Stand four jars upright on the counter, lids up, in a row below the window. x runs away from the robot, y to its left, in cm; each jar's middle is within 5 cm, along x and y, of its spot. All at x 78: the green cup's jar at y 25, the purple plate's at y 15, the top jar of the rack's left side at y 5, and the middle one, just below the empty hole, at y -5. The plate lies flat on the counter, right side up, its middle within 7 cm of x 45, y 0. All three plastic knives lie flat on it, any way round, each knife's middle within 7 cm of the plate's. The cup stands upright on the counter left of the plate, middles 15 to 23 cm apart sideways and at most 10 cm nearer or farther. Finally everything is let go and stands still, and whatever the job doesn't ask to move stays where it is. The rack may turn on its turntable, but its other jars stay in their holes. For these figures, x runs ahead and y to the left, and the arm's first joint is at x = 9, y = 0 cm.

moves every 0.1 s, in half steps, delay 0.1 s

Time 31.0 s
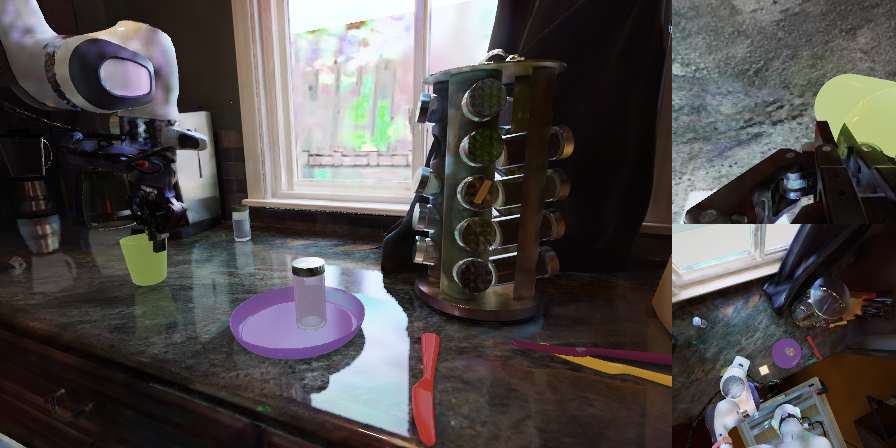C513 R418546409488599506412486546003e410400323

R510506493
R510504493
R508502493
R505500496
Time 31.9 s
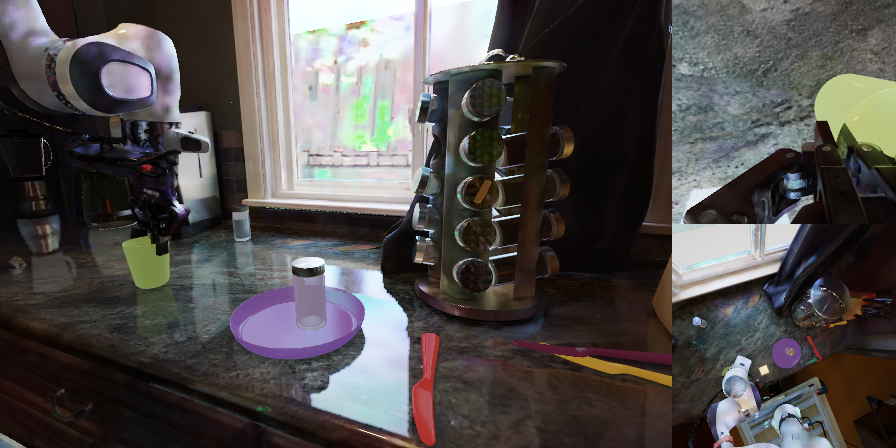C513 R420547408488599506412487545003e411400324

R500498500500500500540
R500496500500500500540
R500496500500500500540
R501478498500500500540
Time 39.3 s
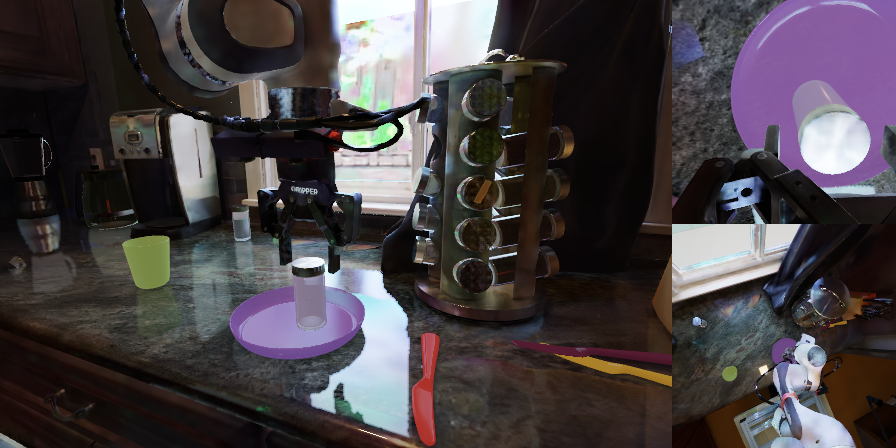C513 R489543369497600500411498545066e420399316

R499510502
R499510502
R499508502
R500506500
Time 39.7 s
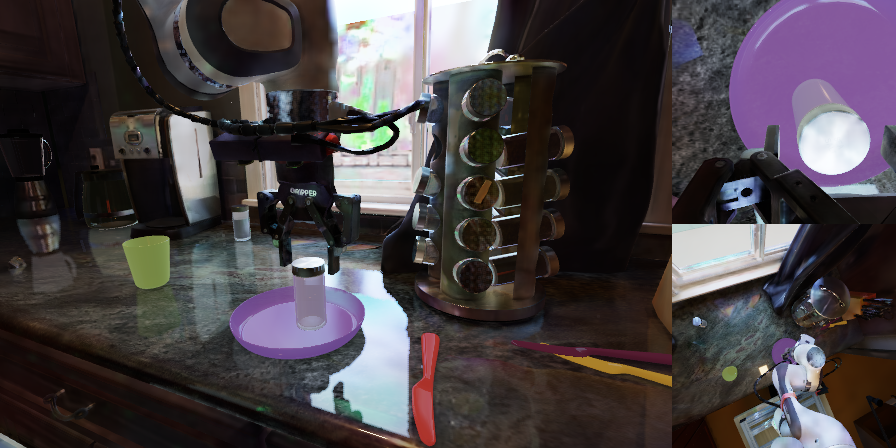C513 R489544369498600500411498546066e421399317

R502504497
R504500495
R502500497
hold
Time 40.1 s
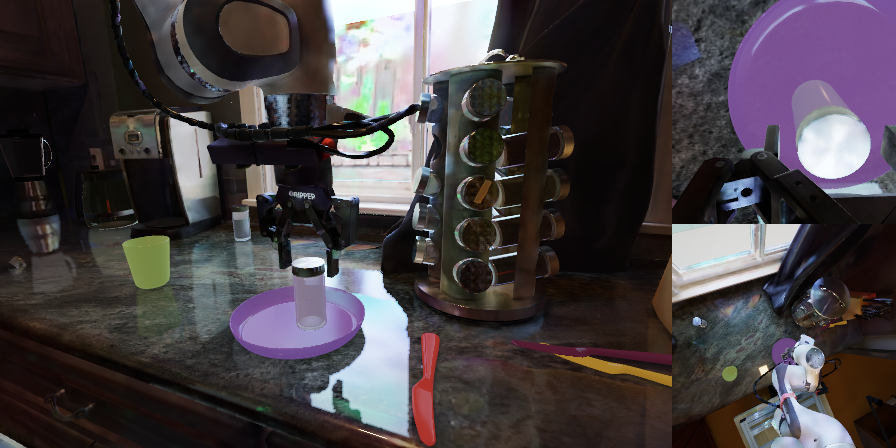C513 R489545369499600501411499547066e421399317

hold
hold
R502498501500498500460
R502498501500498500460
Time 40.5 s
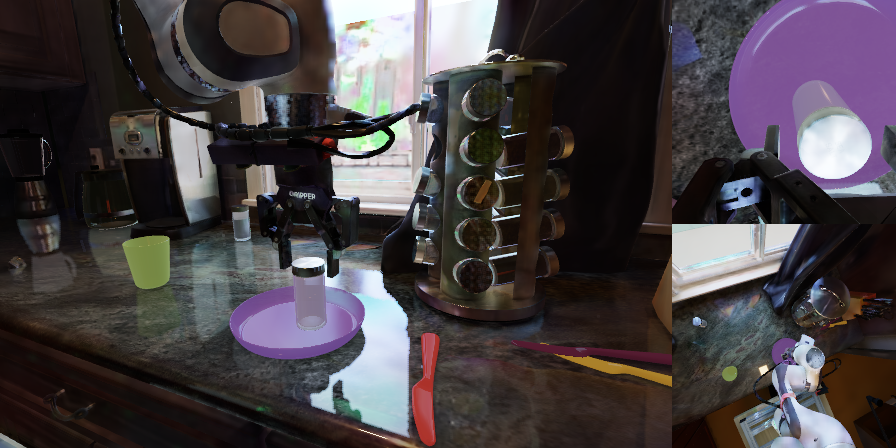C513 R489545369499600501411499547065e421399317

R502500501500498500460
R502500501500500500460
R502498501500500500460
R500500500500500500460
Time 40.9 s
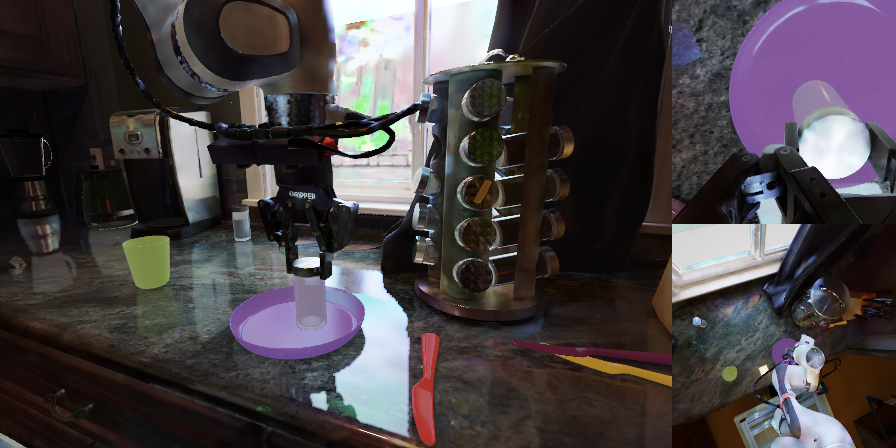C513 R489544369499600500411499546044e421399317

R500500500500500500460
R500500500500500500460
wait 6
R500480500
R500462500
R498432506
R496404512
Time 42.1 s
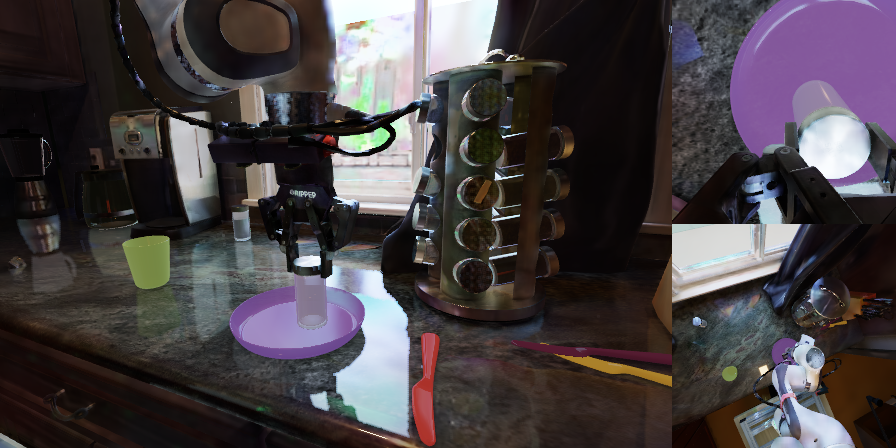C513 R489543369499600500411499546044e420399317

R484412541
R472432567
R459458587
R455478596
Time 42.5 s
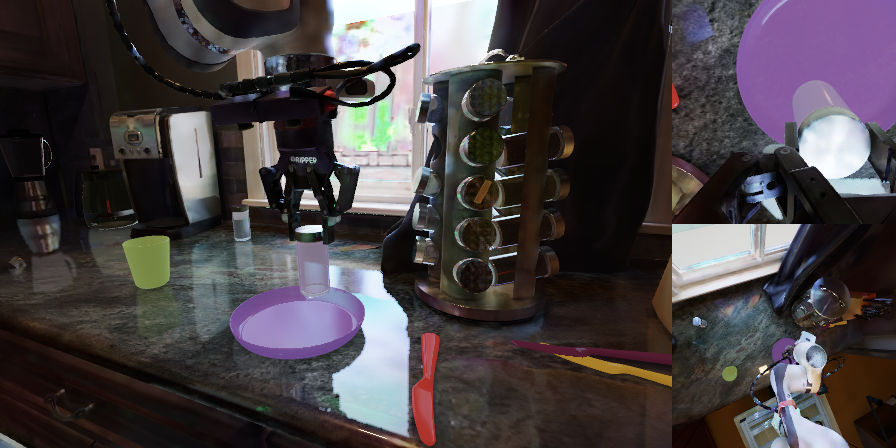C513 R489533374501600500411501545044e414399314

R457490600501502506490
R460496603500504507490
R472500577500504507490
R475502576500502507490
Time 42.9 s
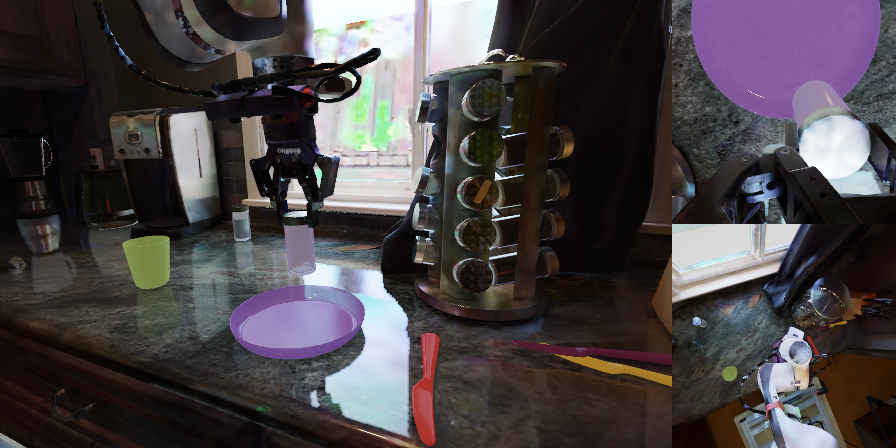C513 R484531388502600501411501545044e414399317

R475502579498502506490
R471502591498502506490
R475502574496502505490
R474502578496502505490
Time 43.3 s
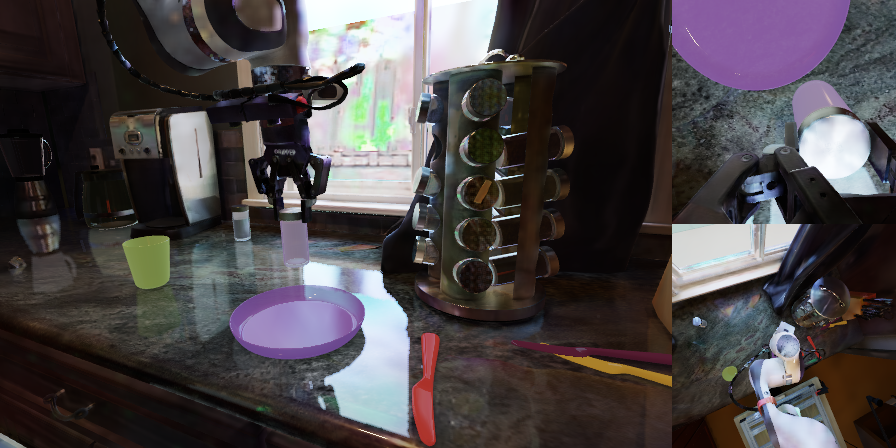C513 R481532398501600501411500545044e419400321

R474502581496502505490
R470500593
R476500572
R473502575496502505490
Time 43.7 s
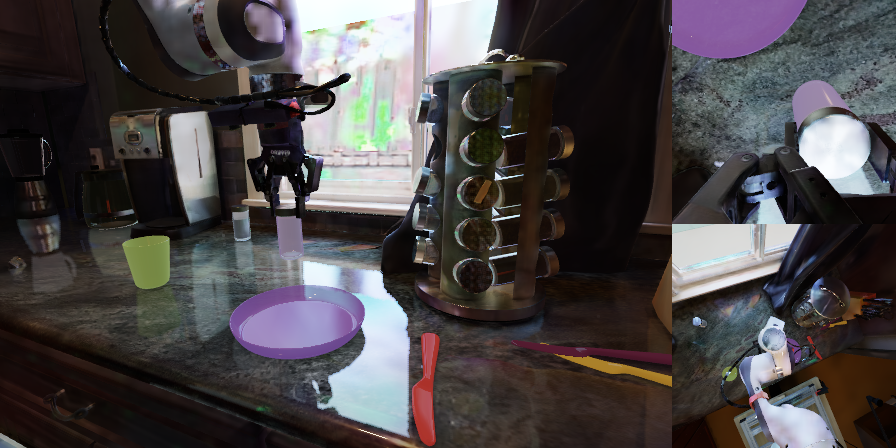C513 R478532410501600502411500545044e424401325

R475502579496502505490
R471502591
R476500572
R473502575496502505490
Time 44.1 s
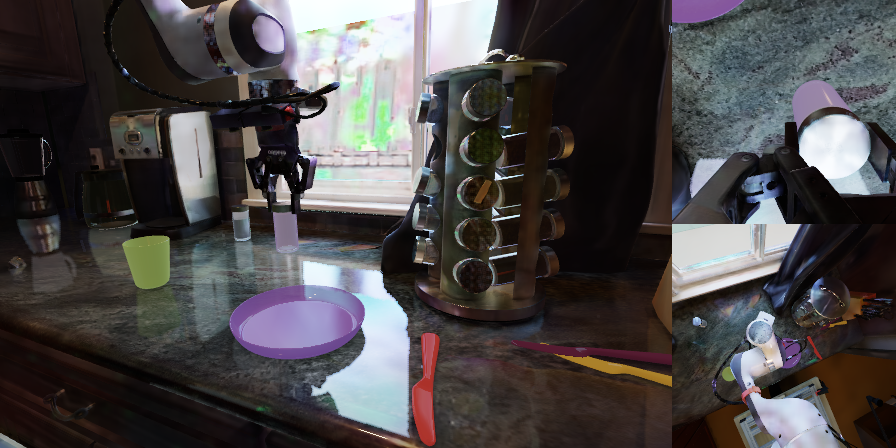C513 R474533420501600502411500545044e429403329

R475502579495502504490
R471502591
R476502572
R473504575
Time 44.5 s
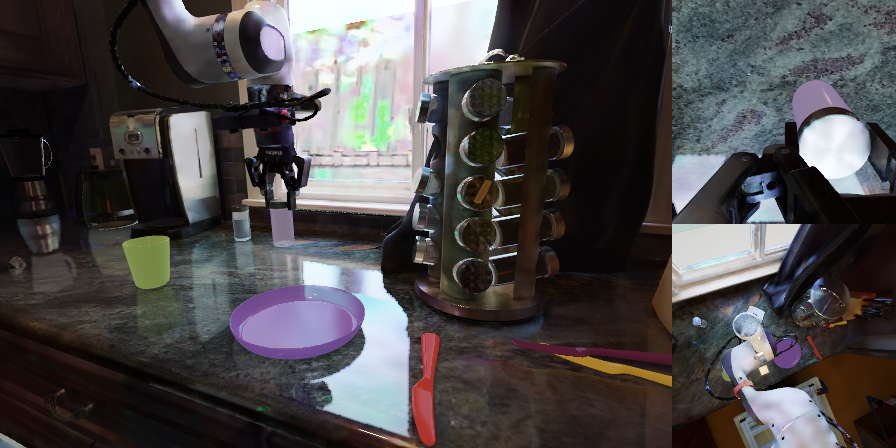C513 R471533431501600502411500545044e434406335

R475504579
R473502590
R469502597
R467504600
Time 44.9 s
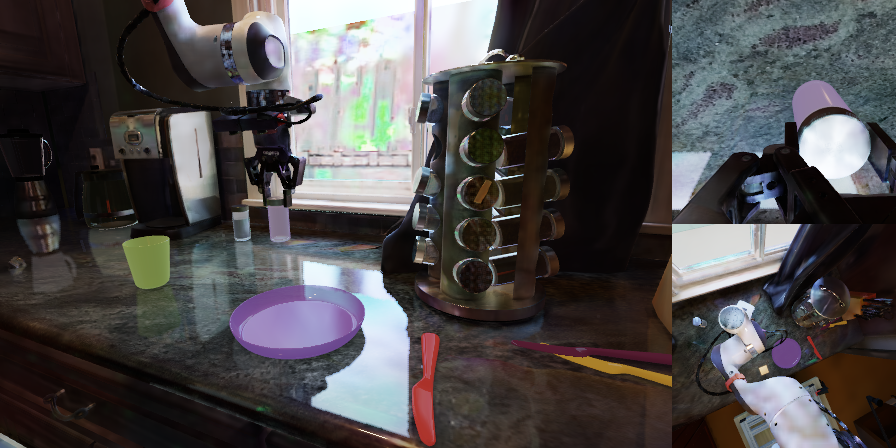C513 R468533442500600502411499545044e438410341

R473506590
R474506591
R475506594
R481506576
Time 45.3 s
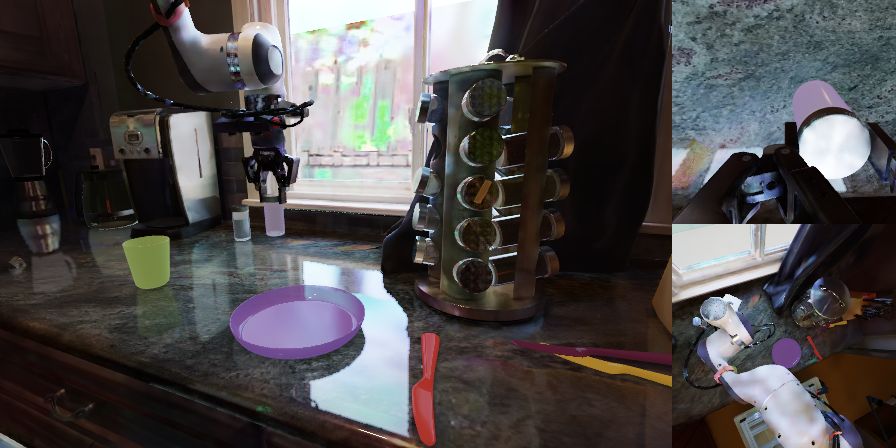C513 R464534455499600502411499545044e441416348

R479506577
R479506577
R484504561
R484512558
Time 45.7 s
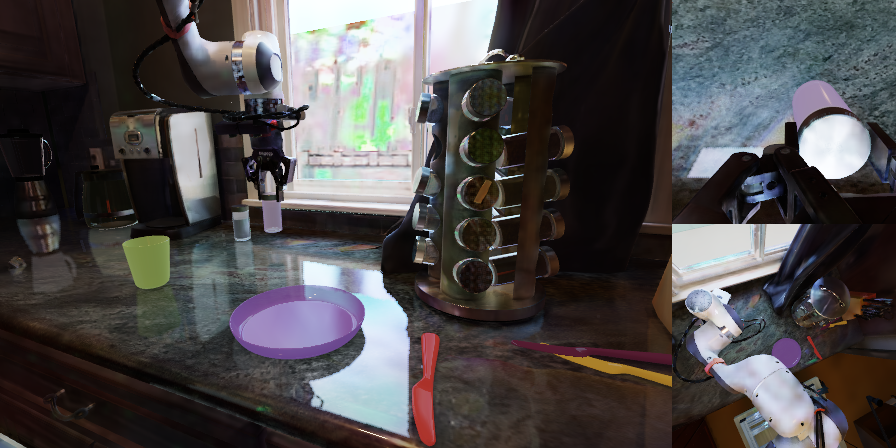C513 R461534466499600502411498545044e443422355

R485518554
R489516542
R489522534
R492526527
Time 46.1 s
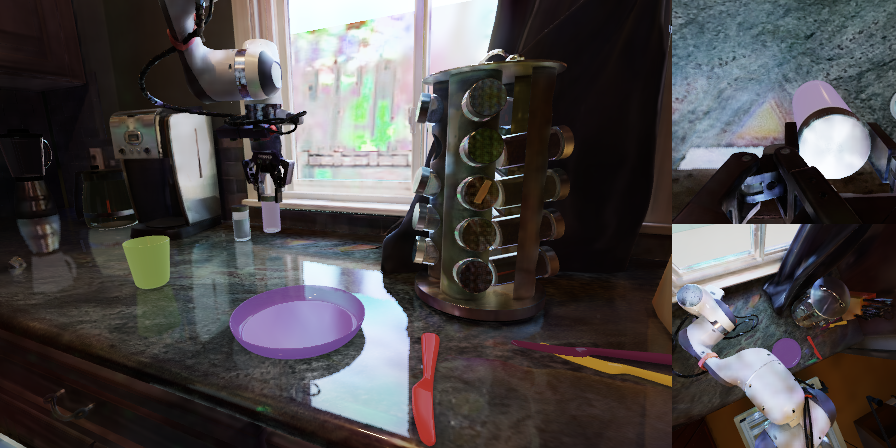C513 R459536472498600502411498545044e444427360

R493524520
R493524512
R493520510
R494518508
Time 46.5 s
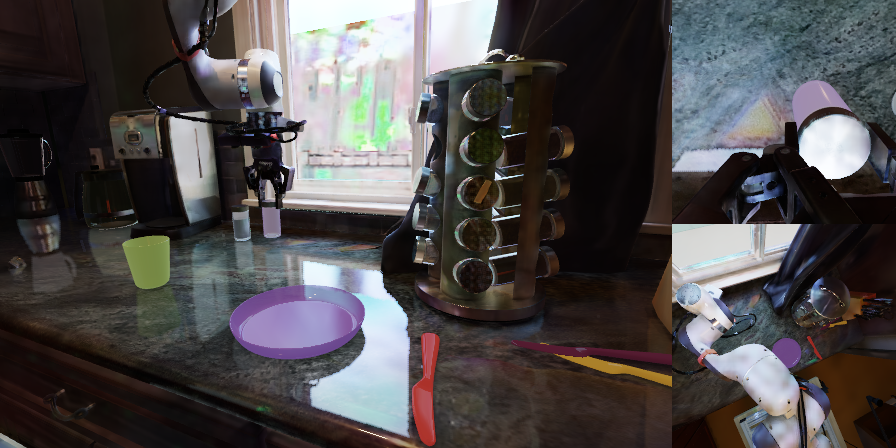C513 R459541475498600501411497545044e445431363

R494516508
R494516508
R494518508
R496514509
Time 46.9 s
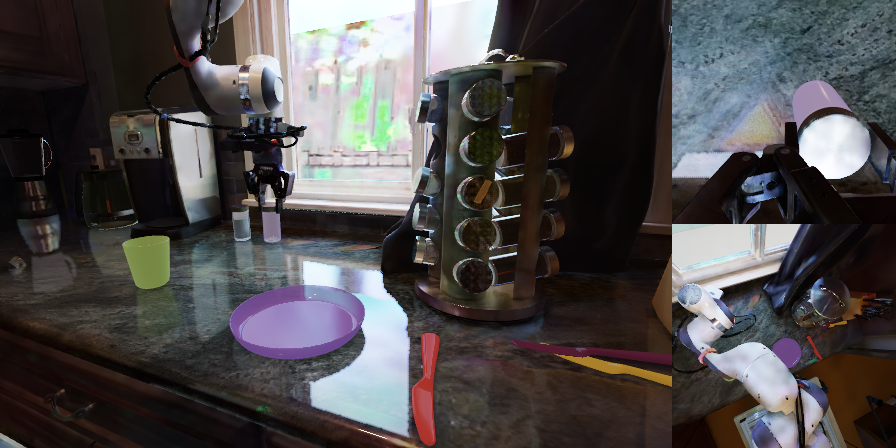C513 R459543475498600500411498545044e445432364

R496508509
R496504509
R496500509
R494500511
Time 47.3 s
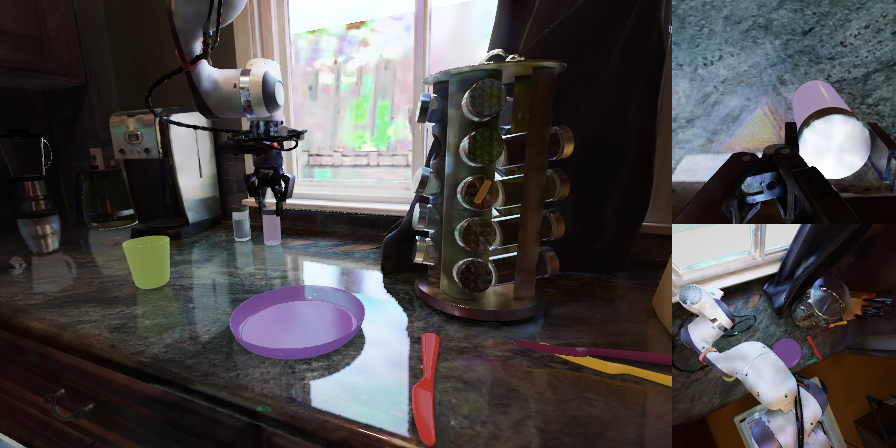C513 R459545474498600500411498545044e445433365

R494500511
R494500508
R496500505
hold
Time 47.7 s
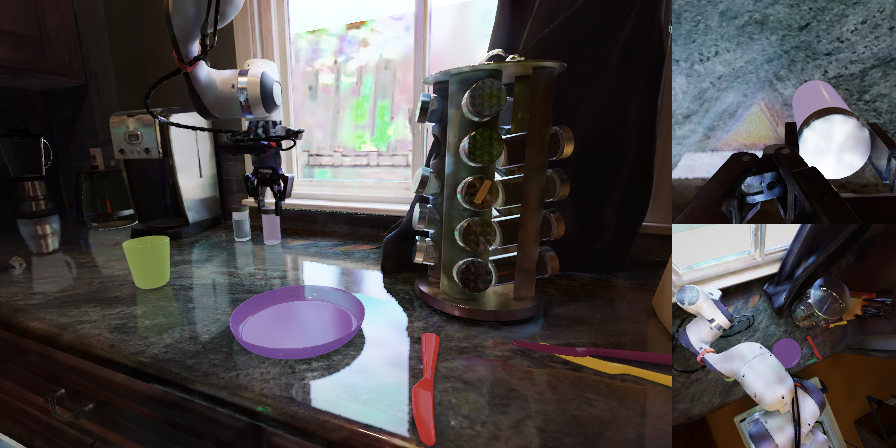C513 R458545476499600500411499546044e444433366

hold
R502500497
R501500496
R498500496
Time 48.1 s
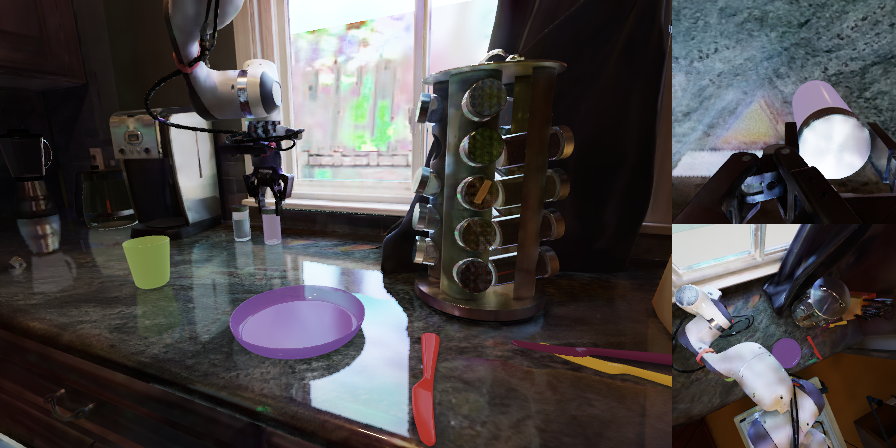C513 R458545476500600500411500546044e444433366

R498498496
R498498496
R497498498
hold
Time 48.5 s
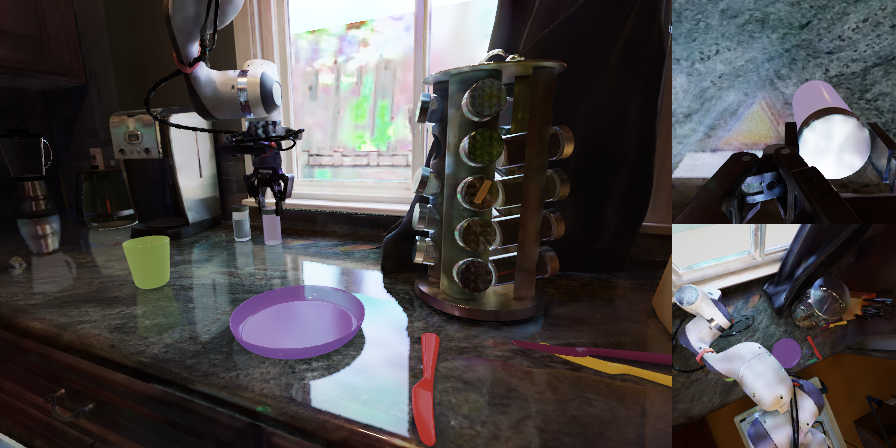C513 R458545476500600500411500546044e444434366

hold
R497498500502500501530
R497496500502500501530
R497496500502500501530
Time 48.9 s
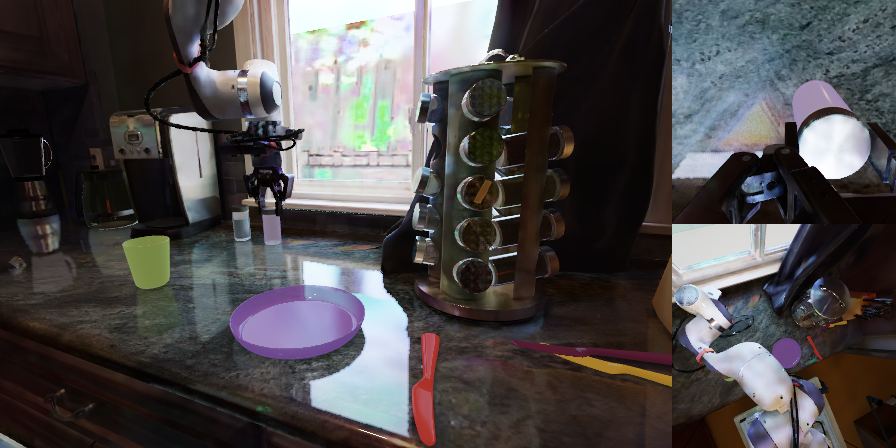C513 R458545476500600500411500546048e444434366

R497496498502500501522
R497480498502500501514
R498460496500500500506
R502438494
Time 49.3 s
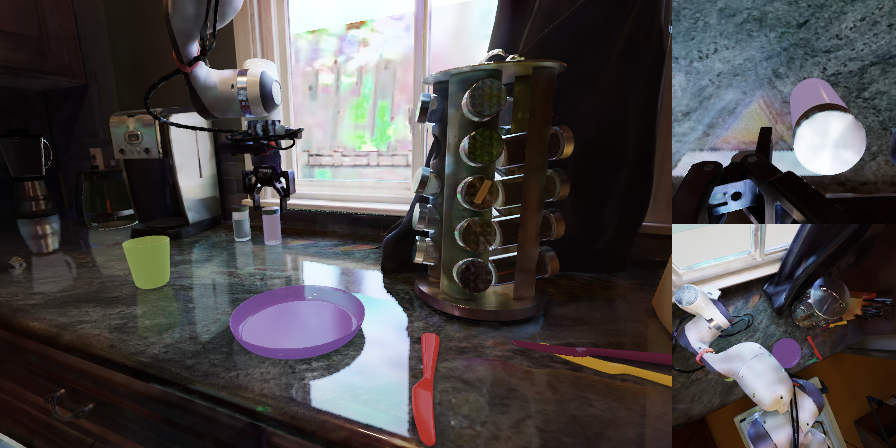C513 R458544476500600500411500546075e444433366

R504424488
R513420472
R524424458
R539436439
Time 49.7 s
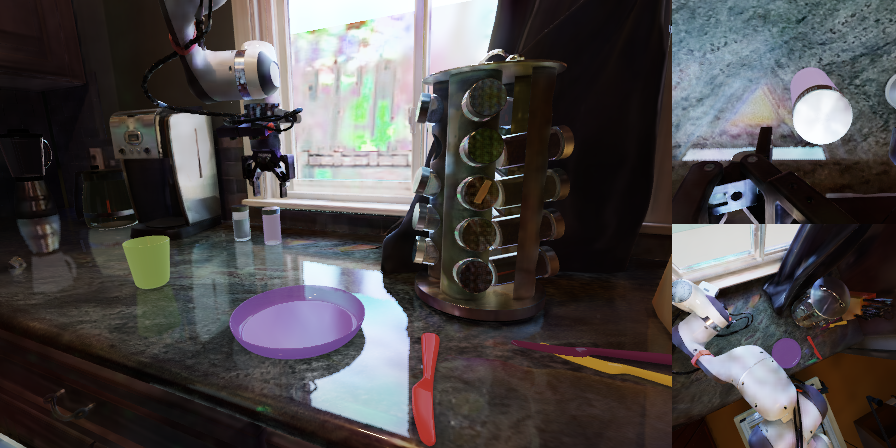C513 R459534476500600500411500547075e443429363

R546448422
R547460415
R544464408494494501500
R544464405491490498500
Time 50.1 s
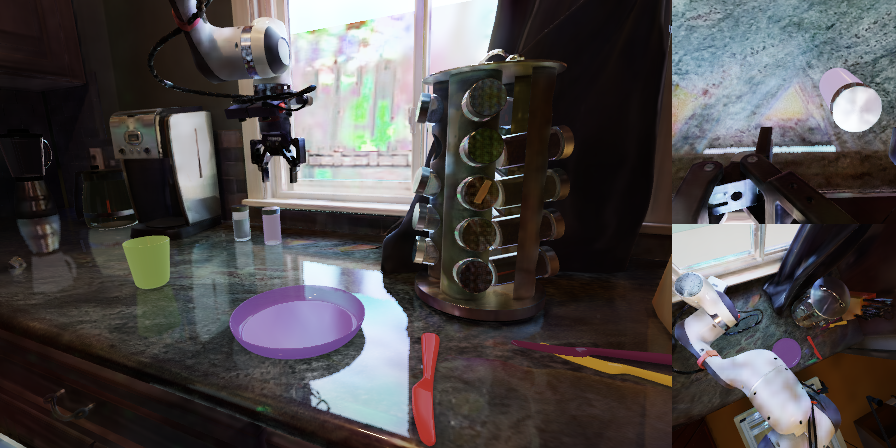C513 R467526469500600500412500547075e443424357

R531470418492490497500
R527474428485480494500
R523478432476472489500
R527478435469464484500
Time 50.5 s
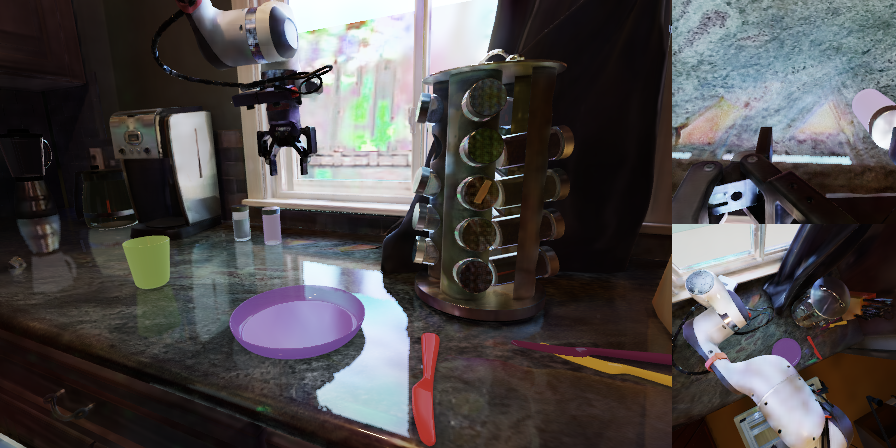C513 R473521460502600494409504542075e442419352

R536476442466460482500
R540472447464458481500
R544470451466458479500
R548472453466458479500
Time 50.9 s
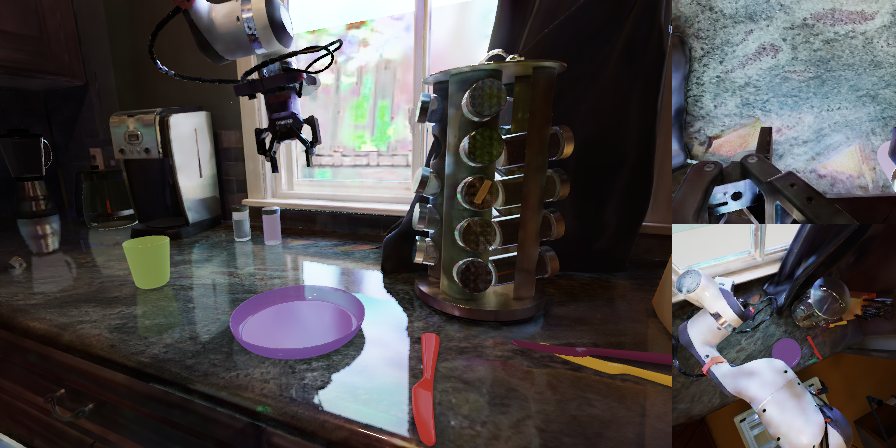C513 R477517450512597479404517522075e441418352

R550474453464458481500
R552474451464458481500
R553472450463458480500
R553472450463458480500
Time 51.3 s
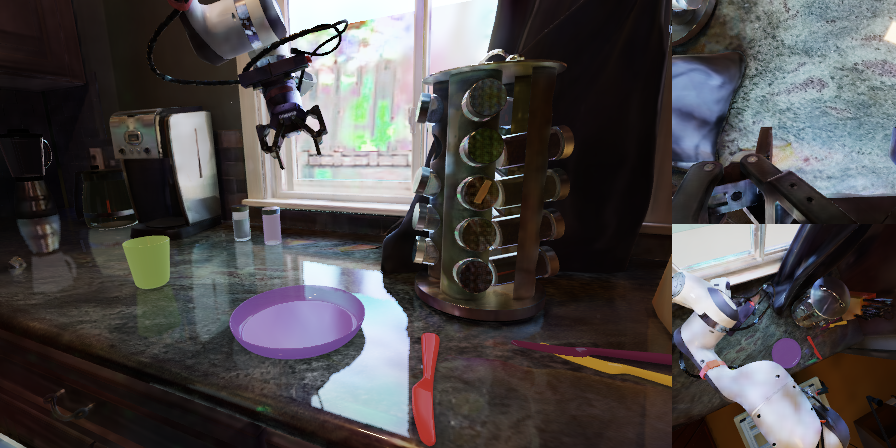C513 R484513443527590466404528499075e439418353

R551470448463458480500
R550468447463456480500
R549468442463456480500
R547468438463456480500
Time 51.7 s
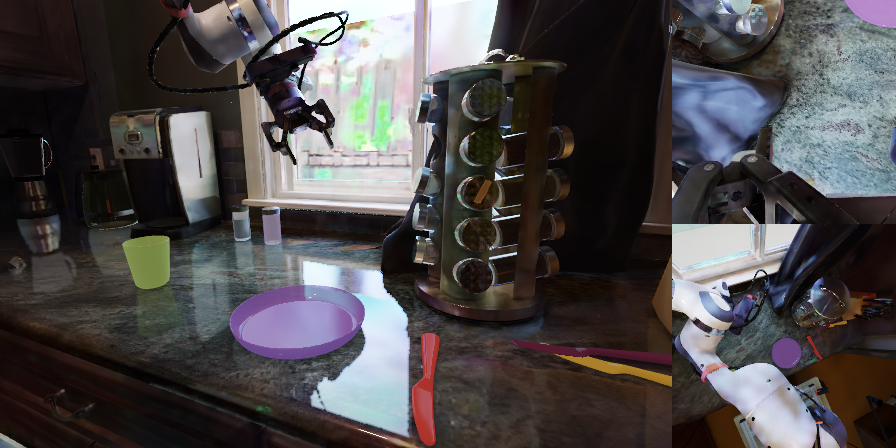C513 R491508437543580457410535474075e438418353

R547466435463456480500
R546464432462456481500
R545464431460456480500
R543464430460456480500
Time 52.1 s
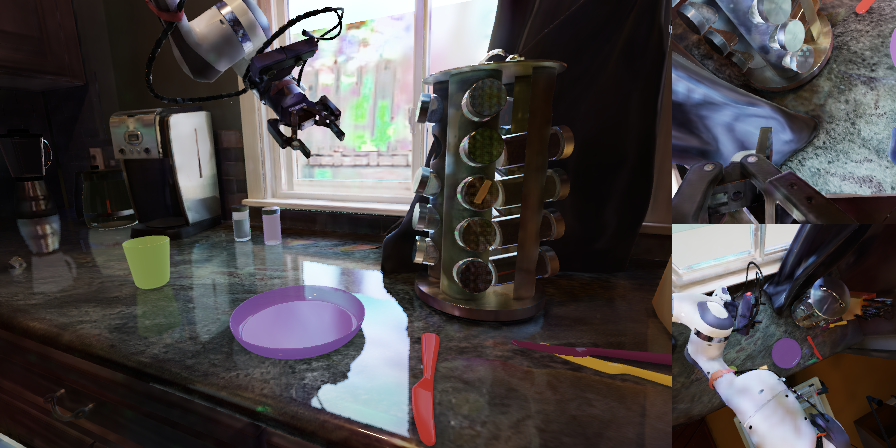C513 R498504430559567454421536451075e436415351

R542464431461456478500
R541464433462454481500
R539466434462454481500
R541468436463454482500
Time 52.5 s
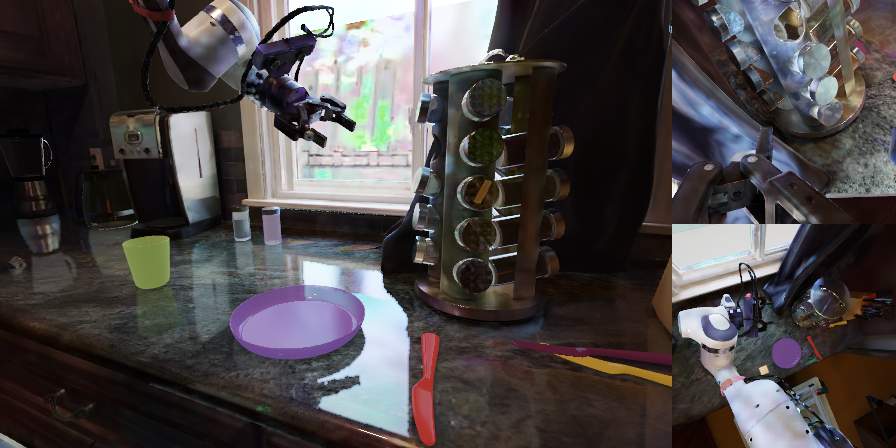C513 R505498422574551455436532430075e433411346

R541472436463454482500
R539474434462452484500
R539476434461452486500
R524486448473464492500
